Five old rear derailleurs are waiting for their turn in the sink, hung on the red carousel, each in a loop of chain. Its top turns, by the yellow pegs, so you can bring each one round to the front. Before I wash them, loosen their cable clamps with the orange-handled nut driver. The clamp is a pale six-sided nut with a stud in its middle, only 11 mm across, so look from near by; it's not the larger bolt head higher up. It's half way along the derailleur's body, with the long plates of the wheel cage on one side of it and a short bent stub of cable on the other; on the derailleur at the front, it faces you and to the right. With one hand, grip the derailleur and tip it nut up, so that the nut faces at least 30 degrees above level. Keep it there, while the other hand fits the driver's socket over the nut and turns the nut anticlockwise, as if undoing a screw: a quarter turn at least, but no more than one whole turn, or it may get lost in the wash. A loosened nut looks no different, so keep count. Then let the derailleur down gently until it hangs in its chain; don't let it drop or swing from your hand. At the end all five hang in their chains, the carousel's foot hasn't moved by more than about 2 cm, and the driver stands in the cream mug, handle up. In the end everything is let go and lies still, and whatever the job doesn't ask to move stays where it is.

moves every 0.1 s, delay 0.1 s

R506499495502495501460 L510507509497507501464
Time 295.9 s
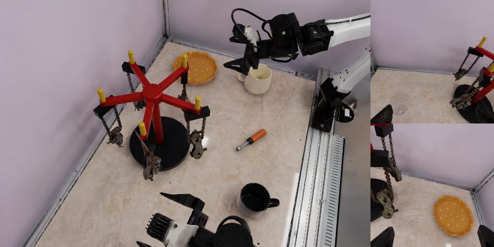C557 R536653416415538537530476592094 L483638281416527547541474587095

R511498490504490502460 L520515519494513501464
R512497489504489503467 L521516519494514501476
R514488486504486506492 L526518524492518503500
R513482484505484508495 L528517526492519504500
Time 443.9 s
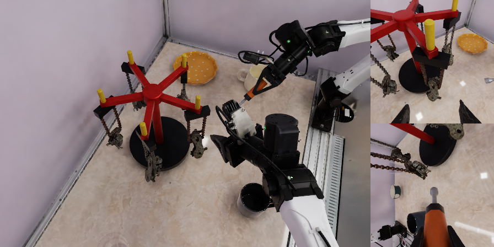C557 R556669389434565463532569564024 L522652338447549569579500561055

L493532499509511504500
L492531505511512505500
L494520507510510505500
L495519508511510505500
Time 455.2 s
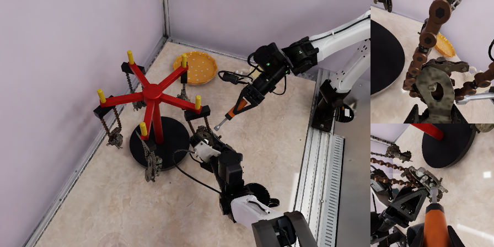C557 R540678376436566461531569565024 L519693359478530593567436536035

R495499497
R496499497
R496499498
R497499499
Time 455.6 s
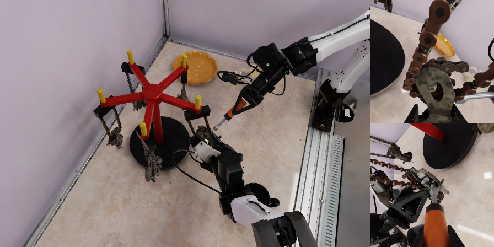C557 R540678376435565461531569565024 L519693359478530593567436536035

hold
hold
hold
hold
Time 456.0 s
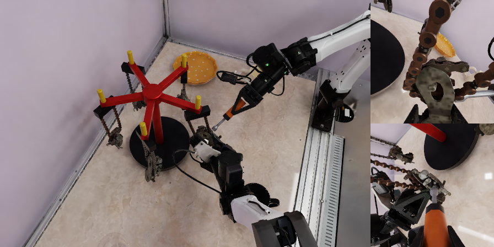C557 R539678376435565461531570565024 L519693359478530593567436536035

R501501501501500499490
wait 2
R501502501
R502503501
R502503501
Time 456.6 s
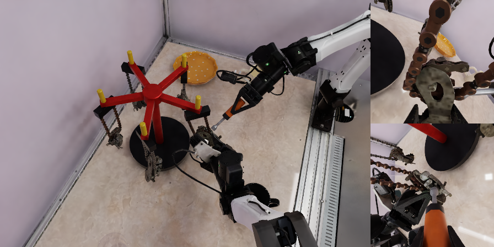C557 R538677376434565461530570565024 L519693359478530593567436537035

R502503501
R502502501
hold
hold
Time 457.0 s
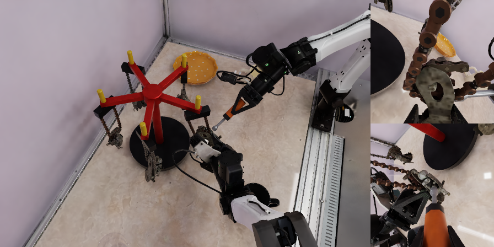C557 R539678376435566461531569565024 L519693359478530593567436537035

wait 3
R498500500500501500490
R496501499499502500490
R496502499494507497490
R495502498488511493490
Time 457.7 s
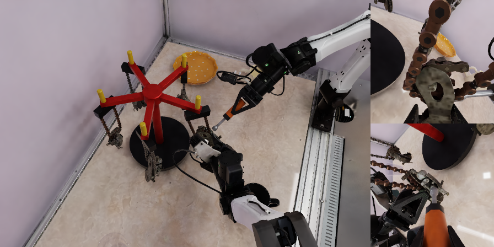C557 R539678376435566462532569565024 L519693359478530593567436537035

R495501497483515491490
R494500496481517490490
R494499495479519490490
R494498495478519490490
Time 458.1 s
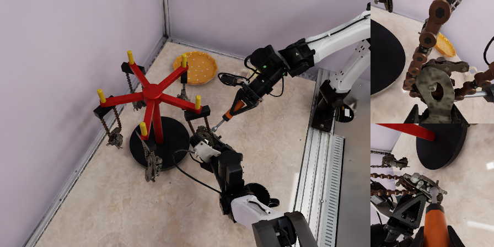C557 R539680376437568462546572552024 L519693359477530593567436537035

R494498495478520489490
R494499496478520489490
R494500496483515492490 L501498501
R495500497489510495490 L502498501
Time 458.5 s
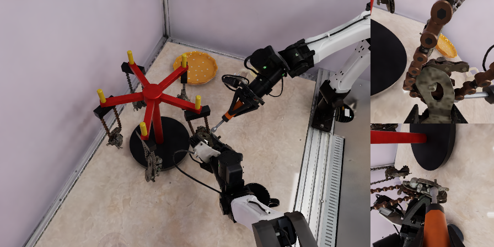C557 R538680376437567461561574529024 L518694358476530592567436538035

R495500497493505498490 L502498501
R496500497496503499490 L503498501
R496500497497502500490 L503498501
R496500497 L503498501
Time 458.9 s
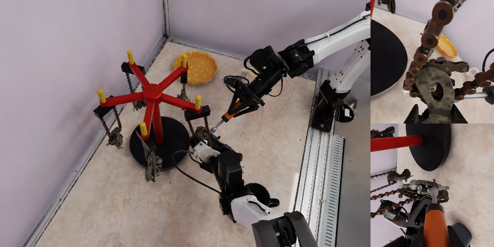C557 R538680376437567460565573521024 L518694358476530592567436538035

R497500497 L503498501
R497499498 L504498501
R498499498 L505498502
R499499499 L505498502
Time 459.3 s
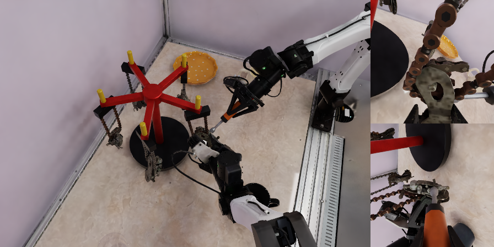C557 R537680375437567460566573519024 L517694358476530592567436539035

L505498502
L505498502
L505498502
L505498502
L505498502
L505498502
R504494502501498502490 L505498502
R508490504501497503490 L505498502
R511489507507492506490 L504498502
R513489510512488509490 L504498501
R514492511516484511490 L502499501
R513496512519483512490 L496500499
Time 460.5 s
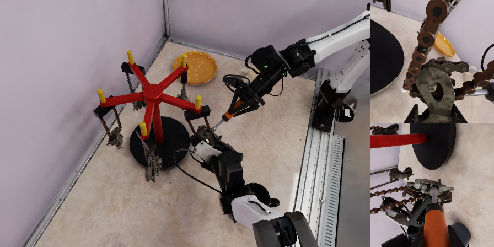C557 R538678375436566460562575524024 L519693359478530593568436536035

R510497510520482513490 L494501498
R508498509521482513490 L493501498
R506499507521482513490 L493501498
R504499505521482514490 L493501498
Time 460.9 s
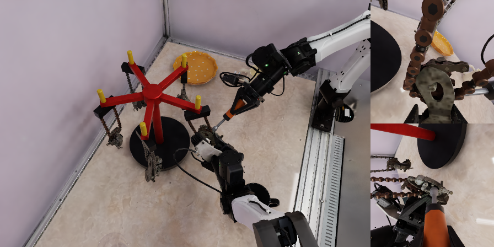C557 R539678376436566460547574548024 L520693359480529593568436535035

R502498503516486510490 L493501498
R501498502511491507490 L493501498
R500498502506495504490 L493501498
R500498502504498503490 L494501498
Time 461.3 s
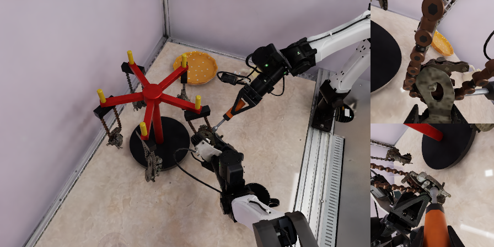C557 R539678376436566461534570563024 L520693359480529593568436535035

R500497502503499502490 L494501498
R500496502502499502490 L494501498
R500496503 L494501498
R501496503 L495501498
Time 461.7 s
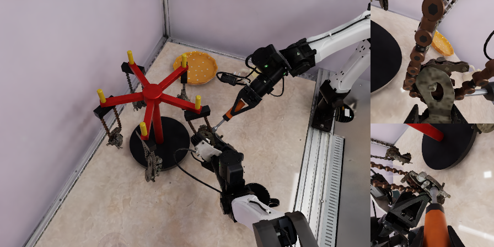C557 R539679376435566462533569564024 L520693359480529593568436535035

R501496503 L495501498
R501496503 L495501498
R501496503 L495501498
R501496502 L496501499
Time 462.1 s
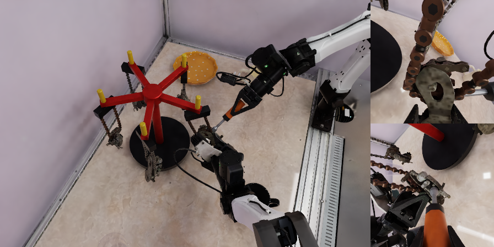C557 R539679376435566462532569565024 L520693359480529593568436535035

R501496502 L496501499
R501496501 L497501499
R501496501 L497501499
R501497501 L498501499
R501497500
hold
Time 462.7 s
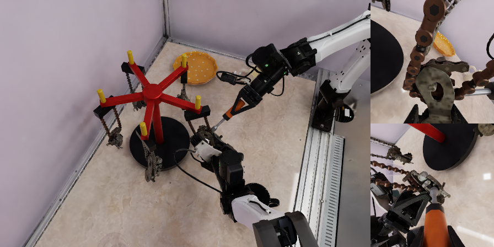C557 R539678376435565462531569565024 L520693359478530593568436536035

R501502500
R501504500
R501504500
R503502501
R505500503500499499490
R505501503
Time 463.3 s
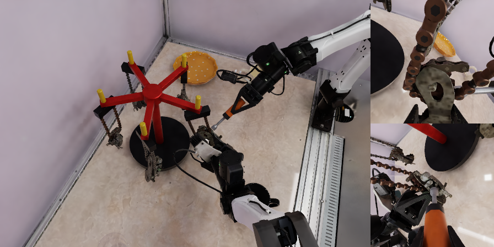C557 R539677376434565462530569565024 L519693359478530593568436537035

R505503503
R504504501
R504506499
R504506499
